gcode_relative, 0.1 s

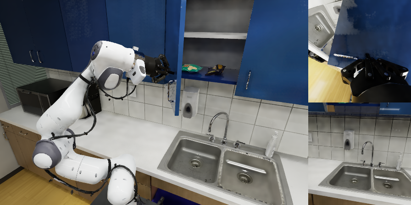R 250 -130 758, 78 -52 -35, 29 -19 94, 0. Camera -489 -381 962, 83 38 -41, 41 -91 0

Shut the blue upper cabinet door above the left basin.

G91 G1 X14.0 Y-19.8 Z0.3 A0.0 B0.0 C1.5 S0.0
